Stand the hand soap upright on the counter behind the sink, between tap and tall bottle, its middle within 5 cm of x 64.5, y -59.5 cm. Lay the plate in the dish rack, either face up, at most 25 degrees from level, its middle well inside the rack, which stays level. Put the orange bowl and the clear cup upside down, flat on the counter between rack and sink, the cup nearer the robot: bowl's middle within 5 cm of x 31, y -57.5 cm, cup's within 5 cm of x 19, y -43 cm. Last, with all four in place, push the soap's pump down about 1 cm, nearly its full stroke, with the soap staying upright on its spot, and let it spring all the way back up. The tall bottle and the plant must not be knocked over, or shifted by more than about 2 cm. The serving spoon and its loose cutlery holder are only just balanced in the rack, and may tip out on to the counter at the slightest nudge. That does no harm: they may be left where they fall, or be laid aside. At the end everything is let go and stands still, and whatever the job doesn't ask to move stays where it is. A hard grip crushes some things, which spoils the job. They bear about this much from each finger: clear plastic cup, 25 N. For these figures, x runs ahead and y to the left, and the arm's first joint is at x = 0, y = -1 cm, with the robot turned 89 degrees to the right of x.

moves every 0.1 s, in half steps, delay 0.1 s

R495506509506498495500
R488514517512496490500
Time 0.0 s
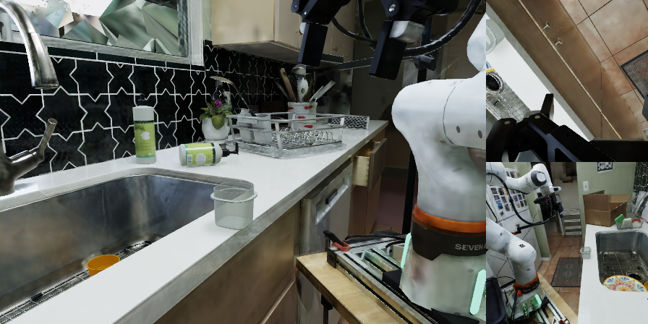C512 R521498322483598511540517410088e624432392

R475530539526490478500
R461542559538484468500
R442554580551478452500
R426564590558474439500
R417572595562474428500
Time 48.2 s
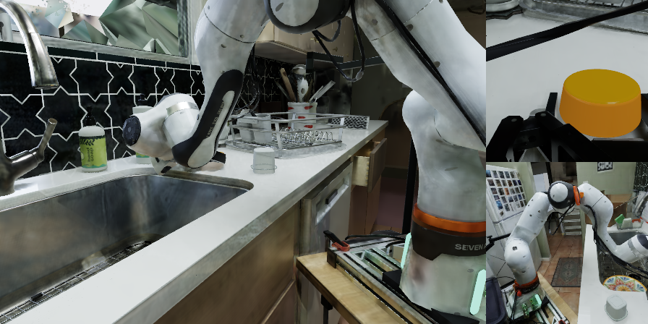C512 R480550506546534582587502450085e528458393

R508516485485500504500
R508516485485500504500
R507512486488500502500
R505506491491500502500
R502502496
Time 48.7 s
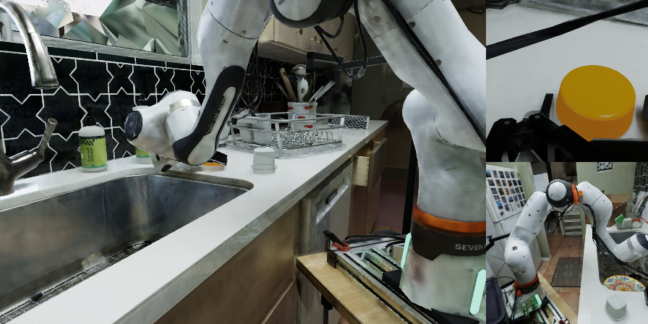C512 R481551504546539580586500450088e529456393

hold
hold
R496490498
R493480495
R492460478503502503500
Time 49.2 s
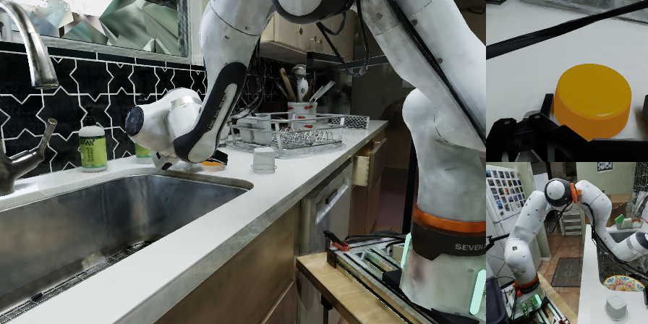C512 R481551504546541579587500450088e530455393

R492444460504504507500
R503432422506508516460
R518430391506514523460
R540440357508522535460
R558452335510528544460
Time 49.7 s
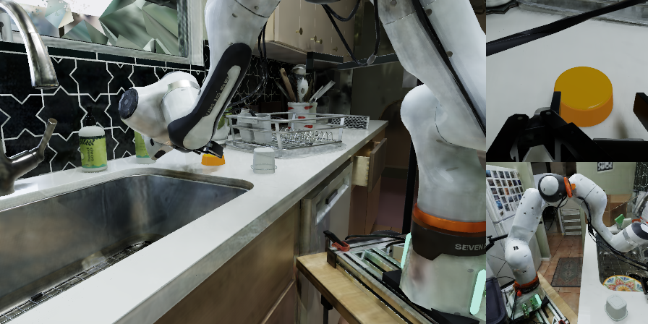C512 R480542492543546578584510447064e539447389

R570460325510532549465
R577466321510532549475
R570474325508534550486
R561480332509536552500
R531500347509538552500
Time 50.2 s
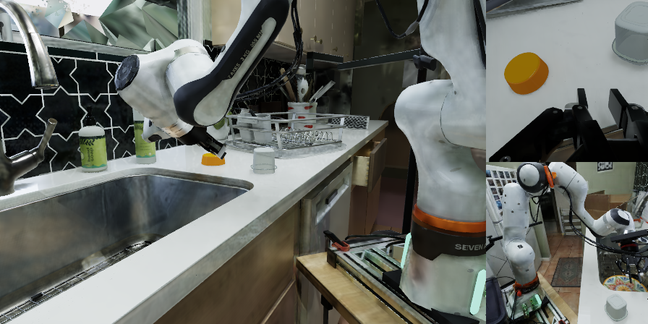C512 R487538462542555572569533435029e554435385

R503516360510540549500
R466542378510542546500
R435562390513544544500
R407578401515546543500
R384592407515546543500
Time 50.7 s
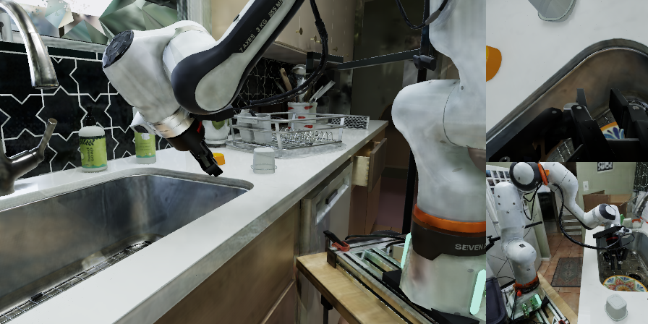C512 R485543435537568563538550422030e560433382

R370600410515546540500
R366604411516548538500
R363606411515548537500
R363606411515548537500
R363608411514550535500
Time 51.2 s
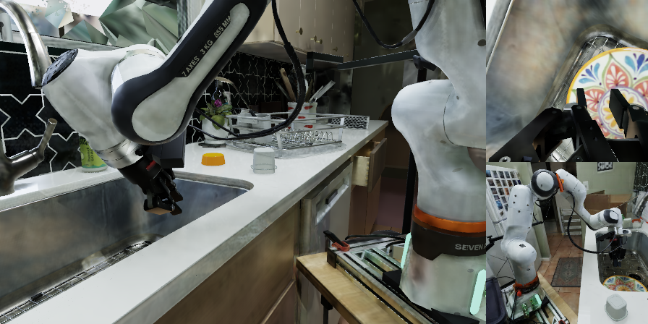C512 R465560415534577553501556417030e544443374

R365608410514550535500
R370612413513548534500
R377616418512546529500
R398622437509538524500
R416626453510532518500
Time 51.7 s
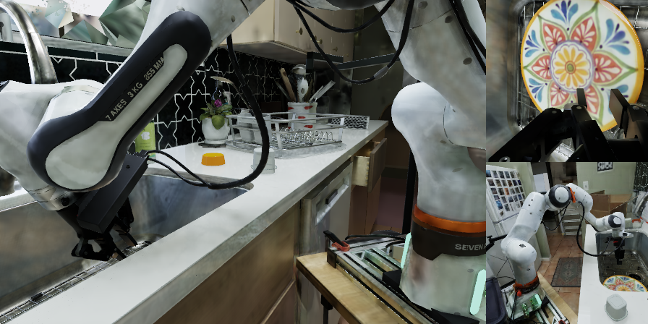C512 R444576396530584545466554423030e530460366

R444622476509522511500
R461616491509516505500
R476596499507510502500
R484576503507506499500
R487552503506504501500
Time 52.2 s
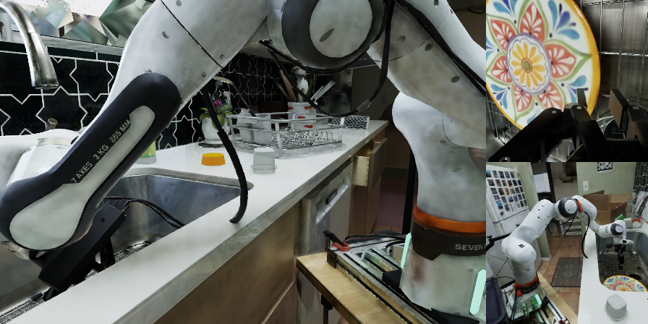C512 R436593391529585544455552428030e521475364

R491534502506504501500
R493524501506504501500
R496522501504504499500
R498522501506504498500
R500524503506504498500
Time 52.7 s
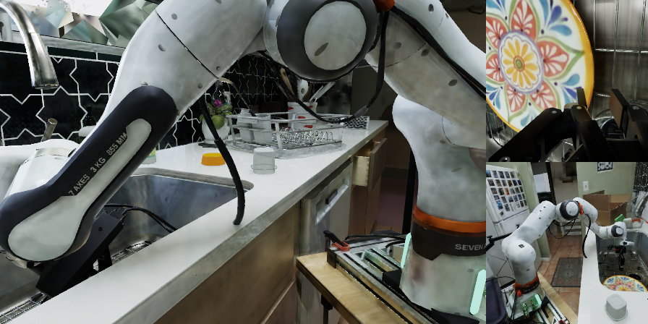C512 R434596391529585544454552428030e520478364

R503522503506504498500
R503516503505504496500
R503506503
R501496502
R500492500
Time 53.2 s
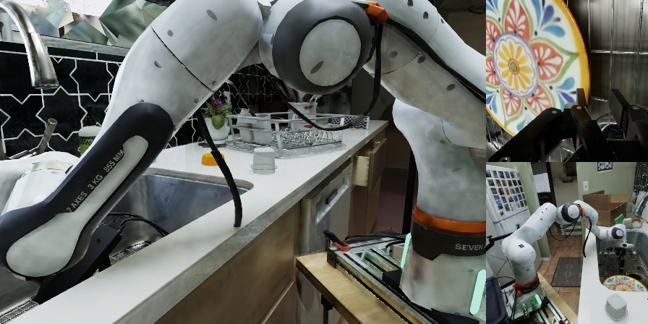C512 R434600392530584545454554430030e519482364

R502492499
R503494500
R504498499
R506498501
R504498499
R503498500
R503498500
R503498500
R504498502
R504498502
R503498500
R503498500
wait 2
R504502502
R505506503
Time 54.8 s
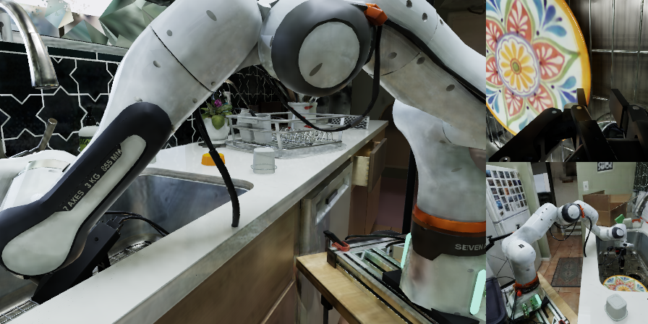C512 R434599392531584545453555431030e518482364

R506516508
R507524512
R509532521
R509536526
R509534529
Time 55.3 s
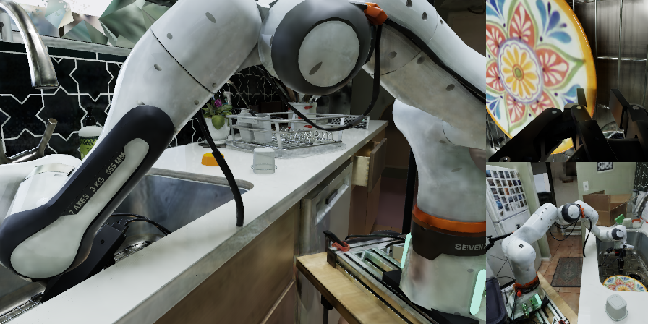C512 R437601394533583545454556431030e518482364

R507528530499496506500
R503518526499496506500
R501510520499496506500
R497504513501496504500
R494500508500496503500
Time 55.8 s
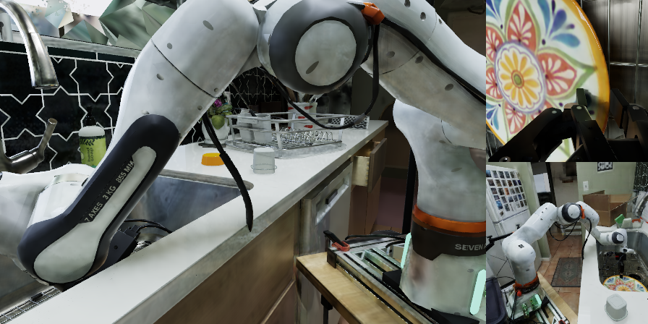C512 R440605398533584544453555431030e518481365

R492500506
R492500506
R491502505500494503500
R491502505500494503500
R493502504
R494500505
R497500505
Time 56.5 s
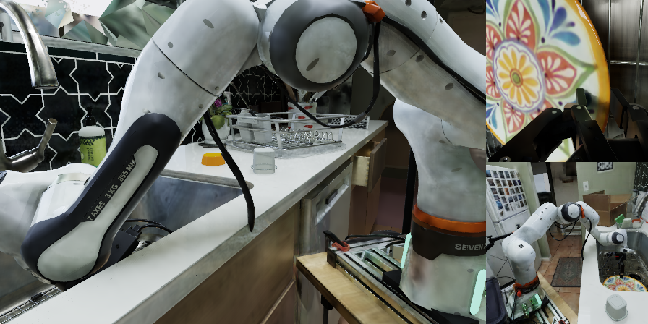C512 R440606398531584544453554430030e519481365

R497498505
R498498504
hold
hold
hold
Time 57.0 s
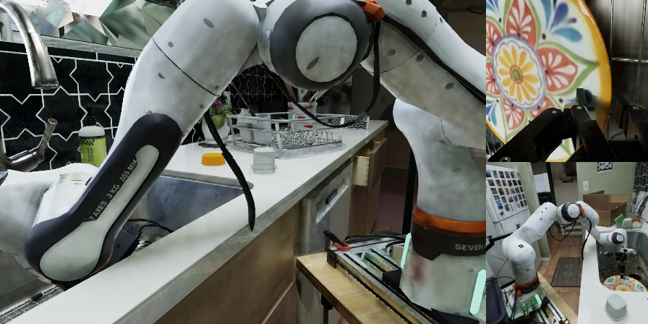C512 R439605399530584545454554430030e519480366

R500500500502500499470
R500500500502500499470
R503500500502502499474
R503504497500502500478
R503504497500502500478
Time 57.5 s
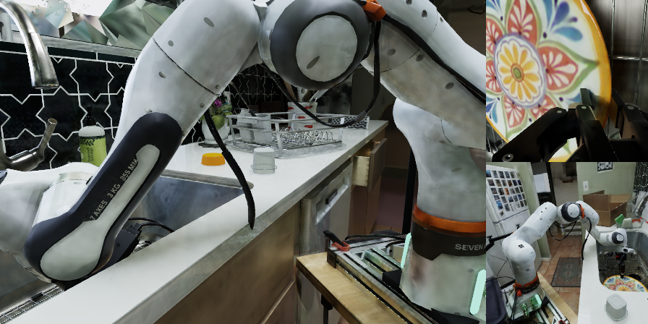C512 R439605399530584545454554430023e519480366

R503504497500502500478
R503504497
R503504497
R503504497
R503504497
R503500497
R502498499
R503488500
R503480500
R504468502
R504454505
R506440508497500503490
R509432511495498504490
R514422514491494505479
R518418516488492507481
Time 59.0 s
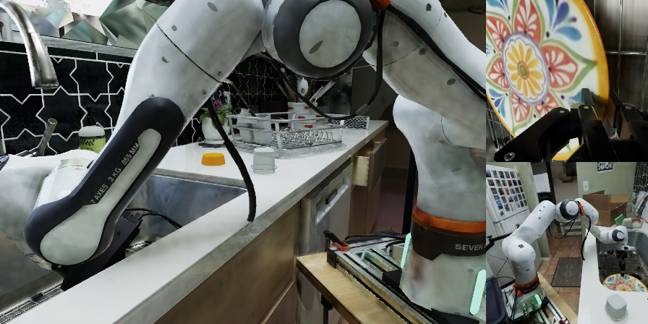C512 R439599400529585544453553430018e521475366

R519412520485488510483
R523406525483486511484
R530398533482486513485
R535390539482484513486
R540384548483484514487
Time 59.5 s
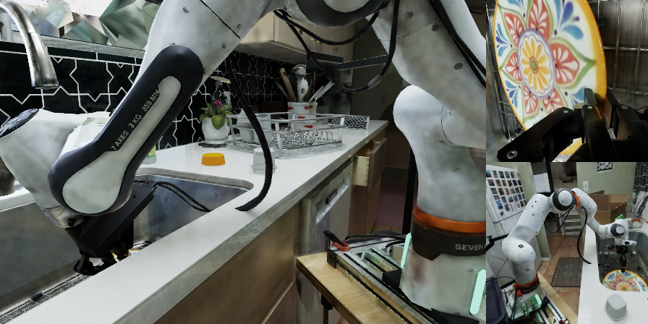C512 R442586403523589539453545424013e528461370

R546382553482482515487
R553384560482482515488
R559388565483482514489
R564394571484482516490
R567400574484484516491
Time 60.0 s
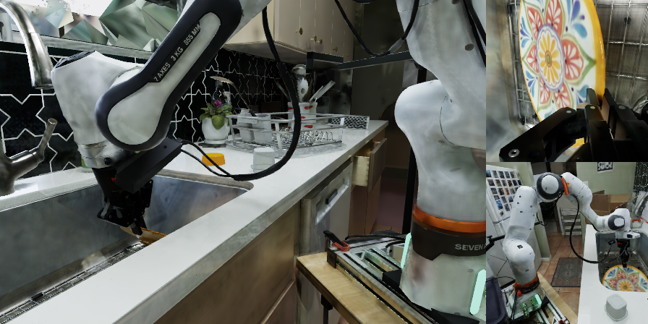C512 R449565413512595530456532416009e544443379

R570408577484484516491
R572414580486484514492
R567432574487484513493
R558446566490484513494
R542470548493486511494
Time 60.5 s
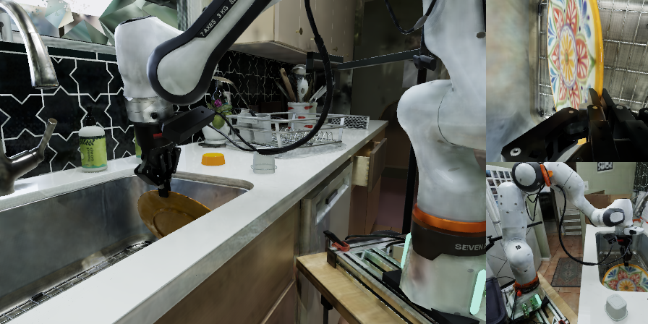C512 R459553426504597522459522411006e559433387

R529486535496490508495
R515500524498492507495
R508508519500494503495
R504508517501494502495
R504510517
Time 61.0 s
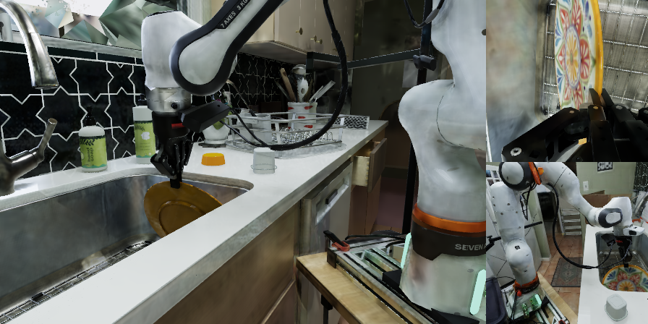C512 R464550429500598519461518410005e566430390

R504510517
R504510517
R504510517
R504510517
R504510517
R504510517
R504510517501496502514
R504510517501496502507
R503508519501496502506
R498502520
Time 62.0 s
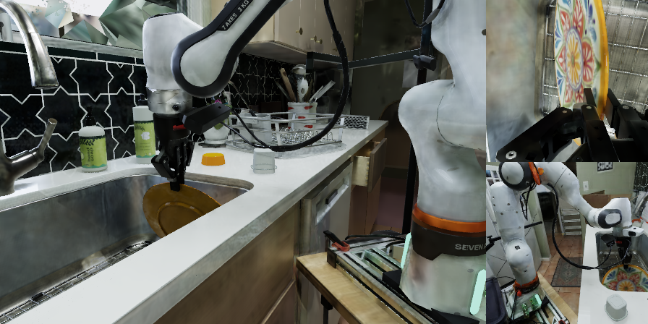C512 R465552429500598519462518409014e566430390

R495496519
R494496515
R494496508
R494498502
R494498499
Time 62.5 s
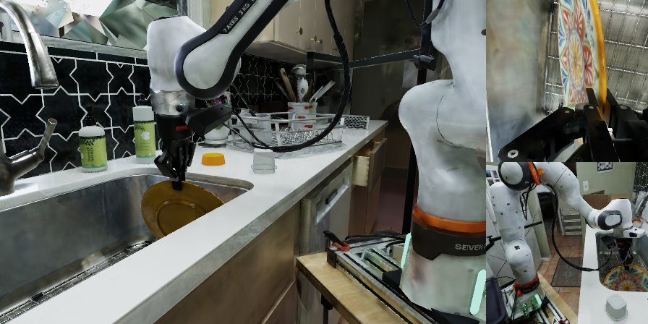C512 R465552432499598519463518409012e566430390

R494498499
R494498499
R494498499
R494504499
R496512501
R496512501
R496510501
R497506500
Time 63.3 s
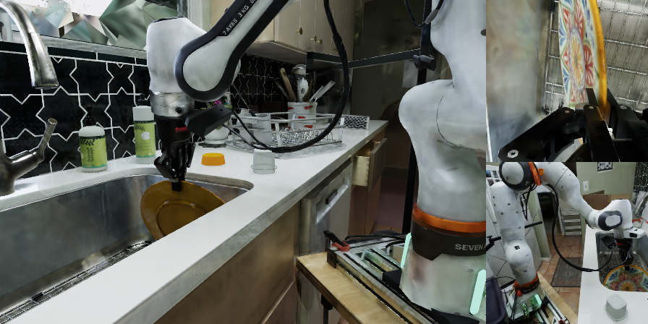C512 R464552432499598520463518409012e566430390

hold
hold
hold
R497502500500500500488
R497502500500500500488
R499502498500500500491
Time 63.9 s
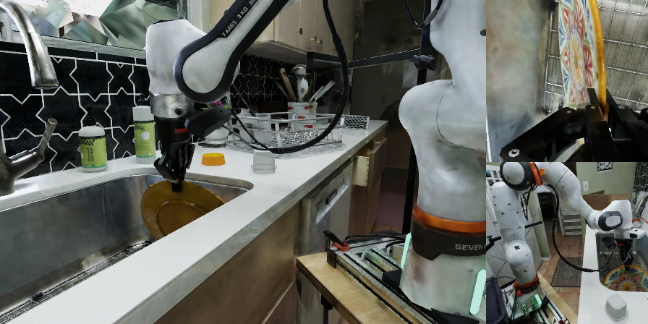C512 R464553432499598520463519409007e565430390

R500502497497500500495
R502502496497500500495
R502502496497500500495
R502502496
R502502496
R502502496
R502502496
R499488493502502499495
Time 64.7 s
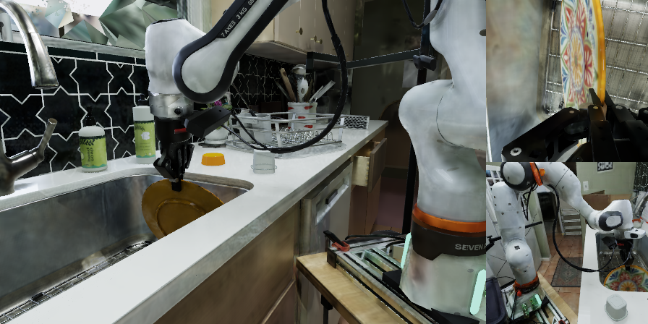C512 R464553432499598520464519409005e565431390

R494474489506502498495
R485440482515502493495
R475404474524502488495
R463358465537502485495
R451320466546504483495
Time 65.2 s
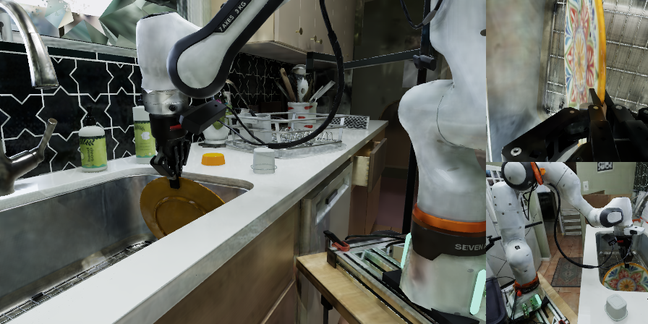C512 R463549429503597525465524409005e564431389

R448296468551504483495
R447284474553506485495
R458294493555506485495
R468308511555506485495
R493340550554506484495
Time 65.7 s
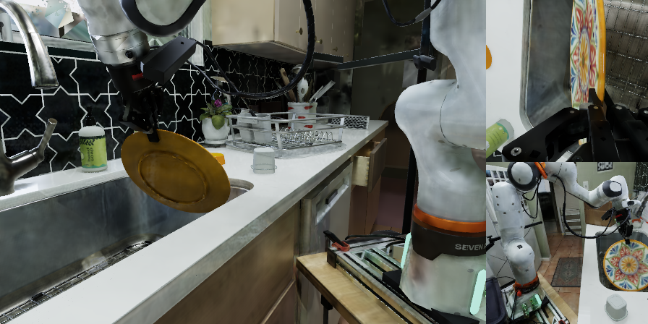C512 R455520420514587547471549418005e563431384

R514362579553508485495
R546390618549508487495
R572406643548506489495
R592416660545504489495
R608422668542504488495
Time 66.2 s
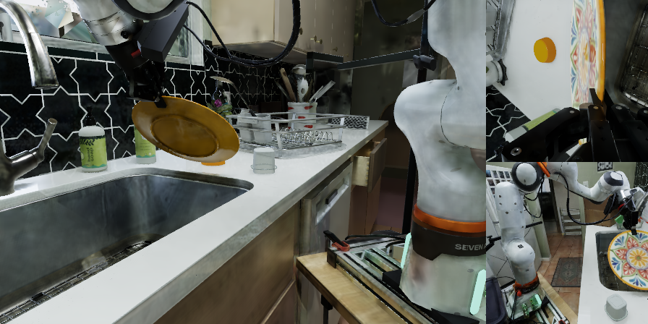C512 R459505434523571566476570433005e562432383

R620424666541502490495
R622424662539500491495
R621424657539498491495
R615426654539496491495
R610430651538494492495
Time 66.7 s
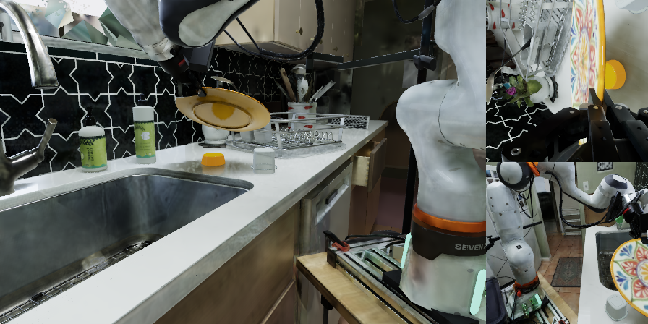C512 R479499464533553578482585450005e570429389

R604434650536492493495
R599442644533492496495
R594446641530492498495
R589456632524494501495
R582464627520494502495
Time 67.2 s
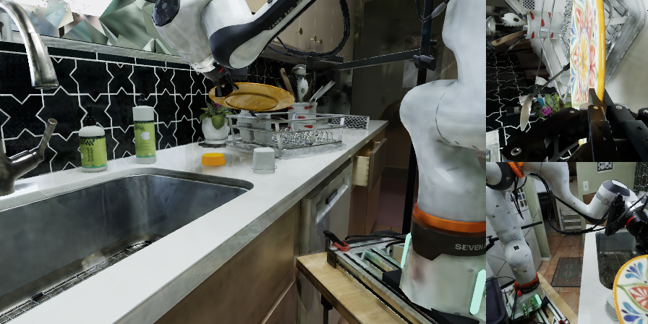C512 R498496492536539585489592463005e579427395

R578470622517494504495
R574472620515492506495
R571474620514492504495
R571474620514494504495
R569474620514494504495
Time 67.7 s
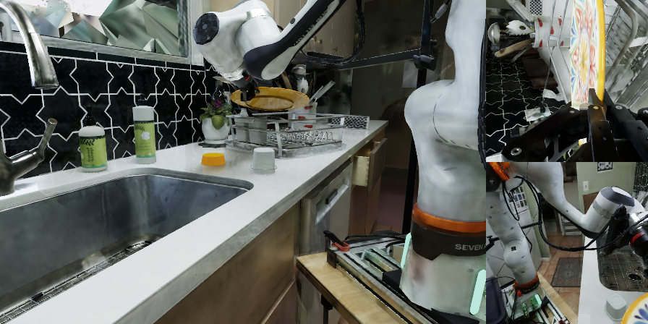C512 R514498514536536586489593465005e584427398

R567474621514494504495
R565476625514494501495
R563476629514494501495
R560474632516496500495
R559470636517496499495
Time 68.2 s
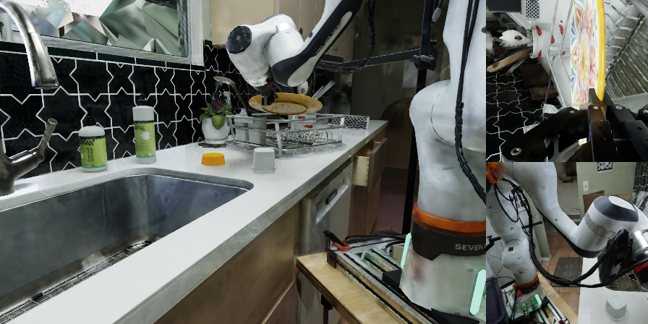C512 R530503534534539586488592463005e584427402

R549466628517496499495
R540464620519496497495
R524460597519496497495
R510458580517496496495
R495454556516496497495
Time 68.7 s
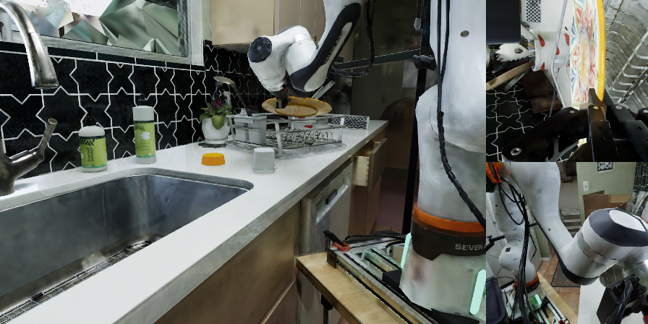C512 R543506552535538586487593464005e576430406

R488452541514494498495
R486450530516496500495
R488450526514496501495
R492448525514496501495
R492448522513496500495
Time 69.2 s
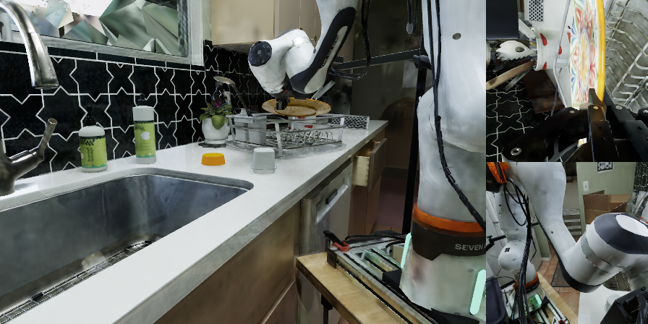C512 R542506555535536587488593466005e572431407

R494454521513496500495
R496468514507498499495
R498484504
hold
R499504496
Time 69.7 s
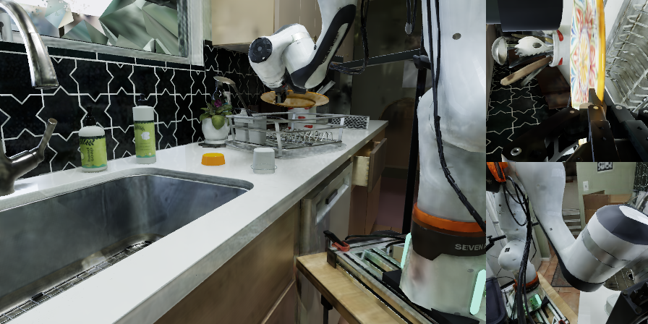C512 R542499558533532589488595470005e572431408

R499504496
R499504496
R499504496
R502504496
R503504497
R503504497
R503502497
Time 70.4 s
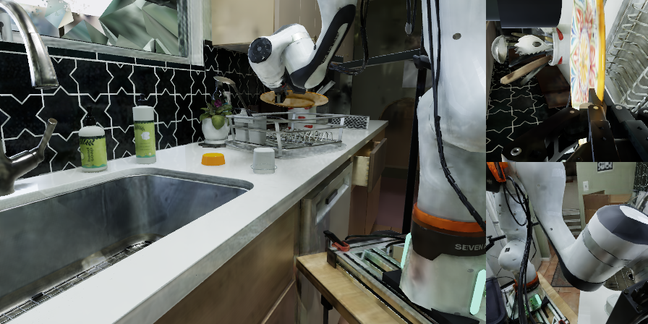C512 R541500558533532589489595470005e572431407

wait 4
R502506499
R502514499
R501530502498500501495
R501544504
R501562507495500504495
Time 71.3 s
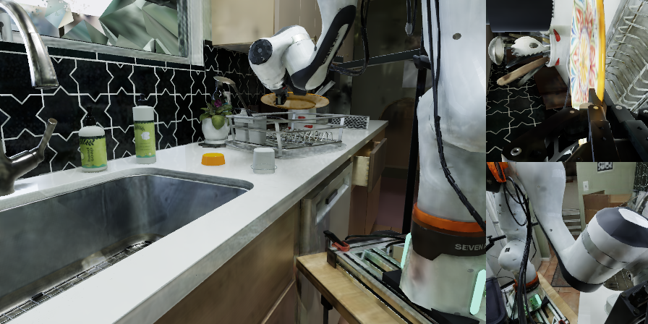C512 R542502557533533588489595469005e572431408

R501576510494500505495
R502584512488500507495
R502588512482500510495
R501586507472502513495
R497582503464502517495
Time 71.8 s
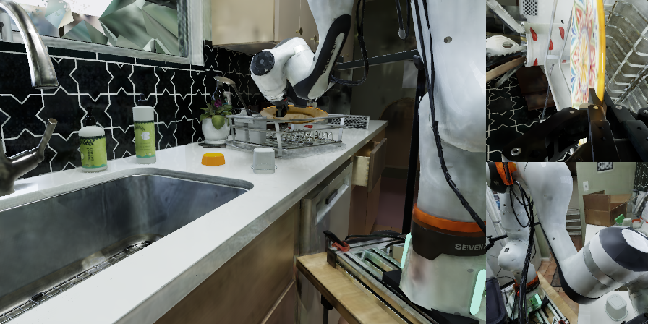C512 R542515557532540586487592462005e567433410

R494572502457502517495
R490572501453500521495
R489576493453498521495
R493584488457498520493
R495578488464498517491
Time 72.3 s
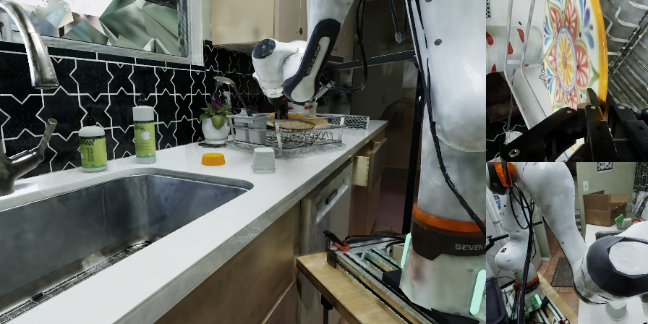C512 R541522557529561574479579443010e567434414

R498570488472500513490
R501558492481500511488
R502552493486500509487
R502548493491500508487
R502546493492502506486
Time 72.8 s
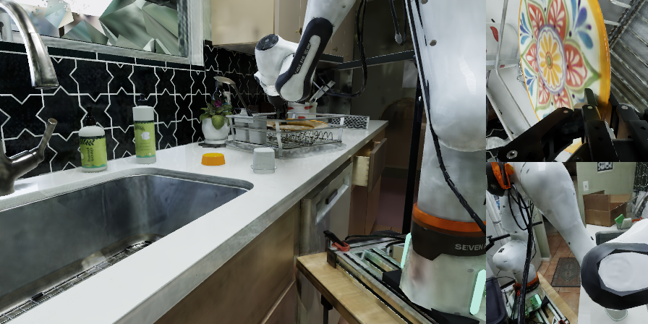C512 R541525556526570567477572434014e568435416

R502546493492502506490
R502546493492502506490
R502544493492502506490
R503534495495500504490
R503526495
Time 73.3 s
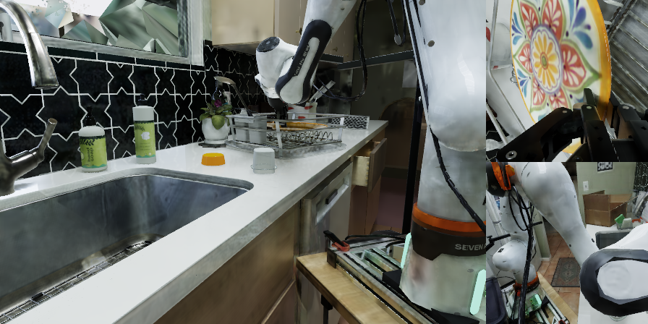C512 R540528556525571566476570433015e567435417

R503520495
R503516495
R502516496
R501514494
R499512493
